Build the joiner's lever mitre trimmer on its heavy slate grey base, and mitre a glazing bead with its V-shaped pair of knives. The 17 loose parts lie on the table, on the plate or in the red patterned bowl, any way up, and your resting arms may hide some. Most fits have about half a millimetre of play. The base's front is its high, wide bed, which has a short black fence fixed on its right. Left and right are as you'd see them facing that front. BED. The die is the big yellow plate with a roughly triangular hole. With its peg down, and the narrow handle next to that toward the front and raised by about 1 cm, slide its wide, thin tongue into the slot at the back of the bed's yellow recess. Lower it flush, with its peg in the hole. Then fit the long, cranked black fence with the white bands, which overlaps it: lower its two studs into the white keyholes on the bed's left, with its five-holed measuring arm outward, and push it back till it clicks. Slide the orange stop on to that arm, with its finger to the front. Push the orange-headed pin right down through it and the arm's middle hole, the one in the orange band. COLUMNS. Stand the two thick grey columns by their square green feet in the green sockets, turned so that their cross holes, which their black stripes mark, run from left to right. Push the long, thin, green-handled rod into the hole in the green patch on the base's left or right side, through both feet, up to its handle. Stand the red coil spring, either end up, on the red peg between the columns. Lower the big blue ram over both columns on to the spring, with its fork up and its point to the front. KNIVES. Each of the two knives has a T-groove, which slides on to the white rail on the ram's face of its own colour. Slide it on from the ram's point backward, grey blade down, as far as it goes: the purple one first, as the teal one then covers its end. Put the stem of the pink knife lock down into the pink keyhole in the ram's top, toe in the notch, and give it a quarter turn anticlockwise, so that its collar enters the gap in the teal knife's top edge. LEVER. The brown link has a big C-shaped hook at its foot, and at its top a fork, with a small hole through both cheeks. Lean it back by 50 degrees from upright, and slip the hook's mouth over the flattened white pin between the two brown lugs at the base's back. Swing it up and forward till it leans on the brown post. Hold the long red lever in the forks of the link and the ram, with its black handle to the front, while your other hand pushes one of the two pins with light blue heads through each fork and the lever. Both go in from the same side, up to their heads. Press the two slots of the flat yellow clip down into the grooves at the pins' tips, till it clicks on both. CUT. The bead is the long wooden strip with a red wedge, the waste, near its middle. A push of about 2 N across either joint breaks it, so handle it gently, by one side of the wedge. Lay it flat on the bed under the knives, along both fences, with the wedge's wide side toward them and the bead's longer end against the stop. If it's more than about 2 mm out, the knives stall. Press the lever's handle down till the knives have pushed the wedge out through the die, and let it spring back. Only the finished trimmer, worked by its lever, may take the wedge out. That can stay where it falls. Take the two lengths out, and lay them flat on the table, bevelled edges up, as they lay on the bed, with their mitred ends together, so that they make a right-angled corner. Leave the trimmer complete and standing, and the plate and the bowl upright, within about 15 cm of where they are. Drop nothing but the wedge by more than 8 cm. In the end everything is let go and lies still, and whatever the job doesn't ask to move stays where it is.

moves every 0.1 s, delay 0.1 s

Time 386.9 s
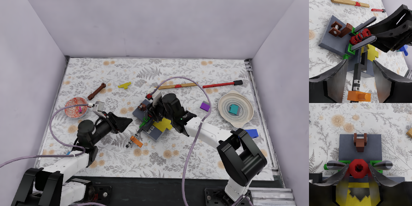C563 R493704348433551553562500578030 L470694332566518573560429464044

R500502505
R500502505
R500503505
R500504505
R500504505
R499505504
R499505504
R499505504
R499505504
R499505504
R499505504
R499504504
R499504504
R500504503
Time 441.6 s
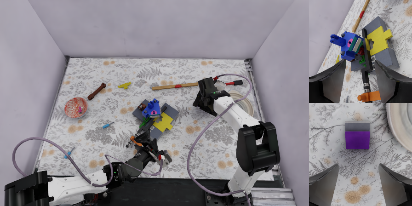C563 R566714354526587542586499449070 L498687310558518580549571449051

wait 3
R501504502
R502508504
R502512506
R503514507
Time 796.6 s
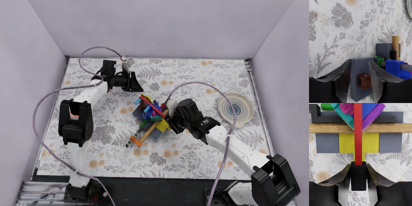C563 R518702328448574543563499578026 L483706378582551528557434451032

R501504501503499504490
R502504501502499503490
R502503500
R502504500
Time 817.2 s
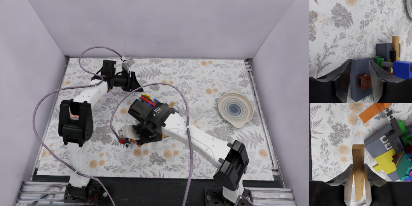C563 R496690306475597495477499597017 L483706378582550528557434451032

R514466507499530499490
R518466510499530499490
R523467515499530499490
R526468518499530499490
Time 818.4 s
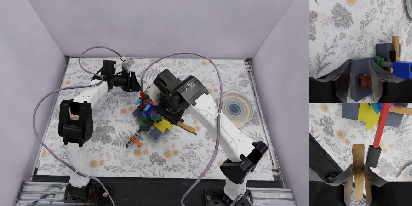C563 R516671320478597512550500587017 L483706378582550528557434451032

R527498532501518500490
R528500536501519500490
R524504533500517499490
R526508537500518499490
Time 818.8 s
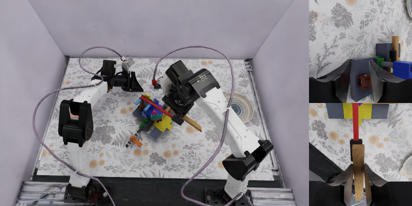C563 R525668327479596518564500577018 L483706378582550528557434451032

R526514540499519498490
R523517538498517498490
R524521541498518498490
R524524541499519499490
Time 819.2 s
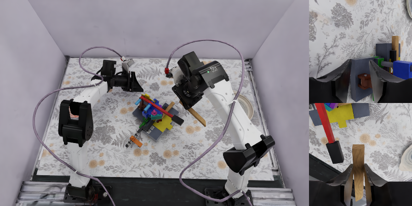C563 R533669336482596521577500564018 L483706378582550528557434451032

R521523538499517499490
R519529540500518499490
R517536540501518499490
R514537538501516499490
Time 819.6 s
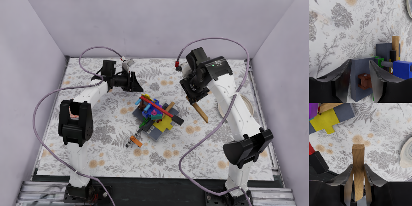C563 R540674343486597522586501551018 L483706378582550528557434451032

R513545535501516499490
R512550534501515499490
R510550530501514499490
R508552529502512500490
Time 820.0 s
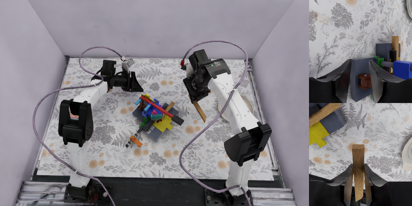C563 R544684349490597522592501538018 L483706378582550528557434451032

R507553529503511500490
R505548526503509500490
R505548524503508499490
R504550523503507499490
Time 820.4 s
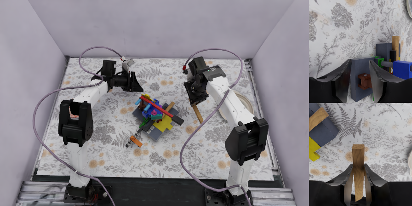C563 R545696351492597523595501530018 L483706378582550528557434451032

R504555520502506499490
R504554517502505499490
R504543517502504499490
R504536517503503499490
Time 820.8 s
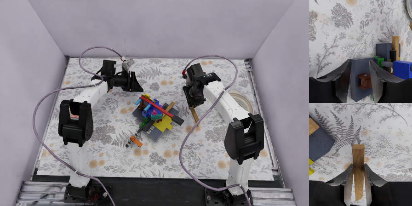C563 R545707352493597523596501527018 L483706378582550528557434451032

R504531517503503499490
R505532514502503499490
R506529511
R506528510
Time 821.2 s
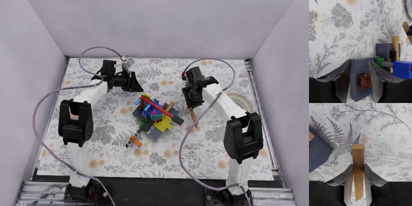C563 R545712354492596526597501526018 L483706378582550528557434451032

R506526510
R506527509
R506528508499502498490
R507528508499502498490
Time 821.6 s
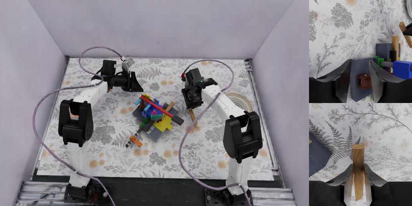C563 R545715355492596527597501526018 L483706378582550528557434451032

R507527507499502498490
R507524507499502498490
R507521507499502498490
R507519507499502498490
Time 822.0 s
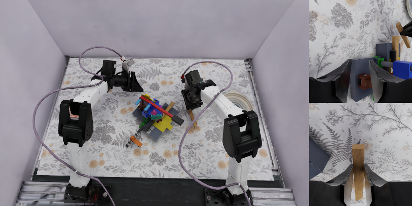C563 R545718355492596527597501526018 L483706378582550528557434451032

R507519507499502498490
R507519506498502498490
R507517505498502498490
R505509503
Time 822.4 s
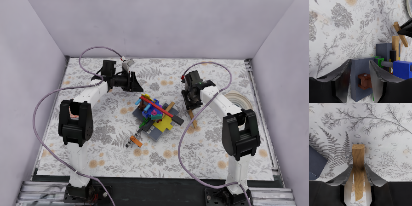C563 R546721356493596525597501525018 L483706378582550528557434451032

R501500504
R498495504
R498495503
R498495502
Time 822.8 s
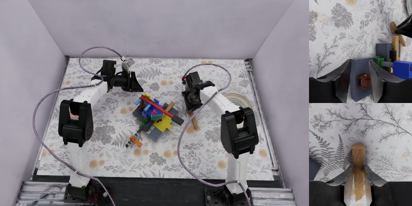C563 R547724356494597524597500524018 L483706378582550528557434451032

R498495502
R498495502
R498495502
R498495502
R499496501
R499497500
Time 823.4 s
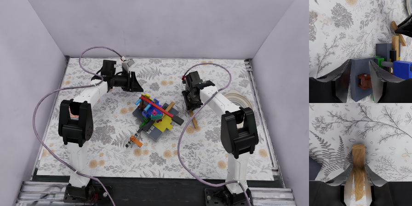C563 R547723357494597525597500524018 L483706378582550528557434451032

R500498499
R500499498
R500499498
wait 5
R500500499
R500502498
R499503498500499501490
R499505498
R500506498
R499507499
R499507500
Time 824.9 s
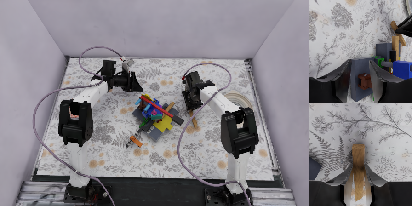C563 R547723356494597525597500523018 L483706378582550528557434451032

R498507501
R498507500
R498506499
R499506499
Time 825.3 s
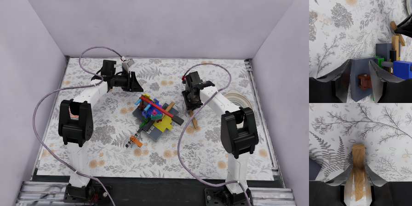C563 R547724357494597525597500523018 L483706378582550528557434451032

R499506500
R499505500
R498505500
R498503500
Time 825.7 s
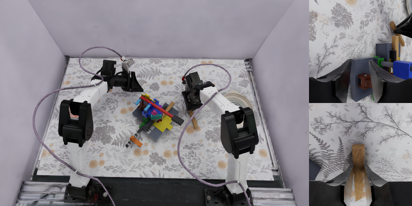C563 R547724357494596526597500523018 L483706378582550528557434451032

R499502500
hold
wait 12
R501500500500500500517
R501499500500500500517
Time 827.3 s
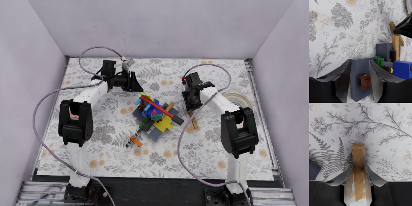C563 R547725357494596526597500524018 L483706378582550528557434451032

R501499500500500500516
R502498499
R503498499
R503498499
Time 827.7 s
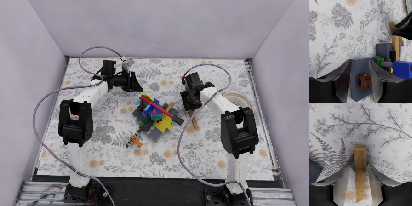C563 R546725357492596526597502524033 L483706378582550528557434451032

R503498499
R503498499
R502498499
R502498499
R502498499
R502498500
R501498500
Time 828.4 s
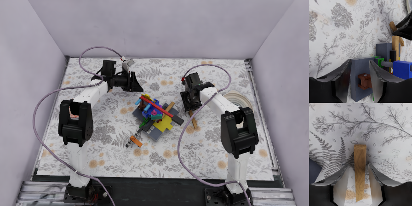C563 R546725356492596525597501524033 L483706378582550528557434451032

R501498501
R500498502
R500498502
R500498502
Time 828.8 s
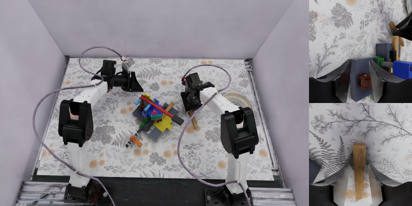C563 R547725356493597525597501524033 L483706378582550528557434451032

R499498502
R499498502
R499498502
R499498502
R499498502
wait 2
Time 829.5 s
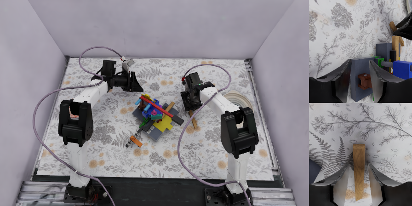C563 R547725356493596526597501524033 L483706378582550528557434451032

hold
hold
R501498499500500500511
R501495498500500500511
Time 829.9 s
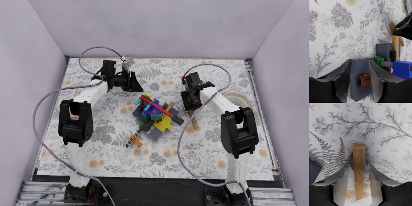C563 R547724357493596526597501524035 L483706378582550528557434451032

R501491497500500500508
R502487496
R502481495
R502476495501501500500
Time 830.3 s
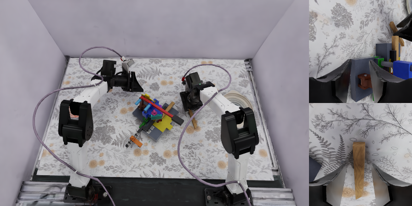C563 R547723356493597525597501524044 L483706378582550528557434451032

R500472494501502500500
R498470493500503500500
R497468492500507500500
R498466492499511500500
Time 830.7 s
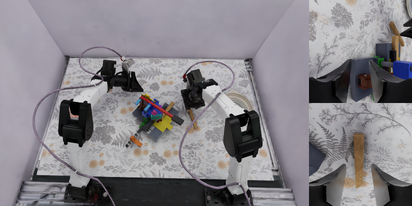C563 R547716355493596526597500524044 L483706378582550528557434451032

R494466493499518501500
R490467493498523501500
R484473493498526501500
R481479492497528501500
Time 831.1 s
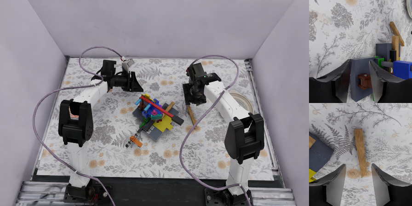C563 R546705356497596529600501510044 L483706378582550528557434451032

R480488492496529500500
R480496492495530500500
R479506493494531499500
R478515493492532499500
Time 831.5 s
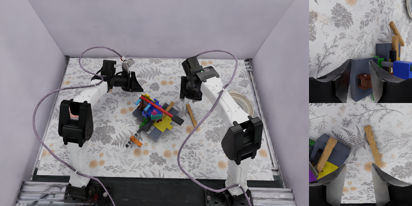C563 R539695357501595532599504486044 L483706378582550528557434451032

R476519493492532498500
R475519494493532498500
R477520494494529498500
R480520494494525497500
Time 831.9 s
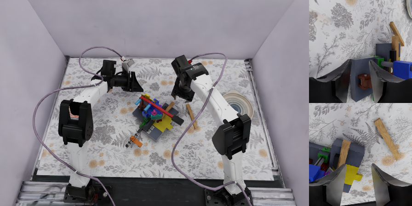C563 R531695357507596528592505461044 L483706378582550528557434451032

R485521494494521497500
R492520495495516496500
R495521494495512496500
R496520494495510496500
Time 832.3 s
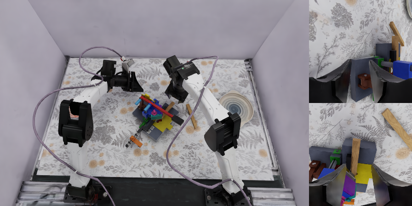C563 R525696357511596526584505446044 L483706378582550528557434451032

R494520497496508496500
R492521498496507496500
R492522497495506496500
R493522496495506496500
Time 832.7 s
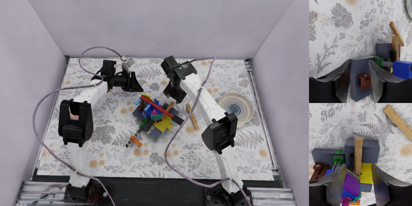C563 R523697358512596525581505441044 L483706378582550528557434451032

R496521495495505496500
R499520494495504496500
R501518495496503496500
R501517496496502496500
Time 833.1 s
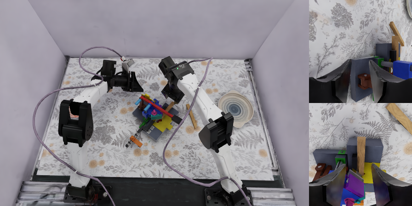C563 R521698358513596523579504439044 L483706378582550528557434451032

R501517496497502496500
R501517496497502496500
R500516496497502496500
R501515496497501497500
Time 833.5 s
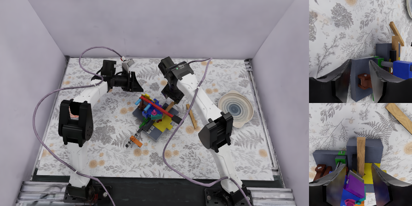C563 R521699358514596523578504438044 L483706378582550528557434451032

R502512497497501497500
R502505498
hold
R500496501
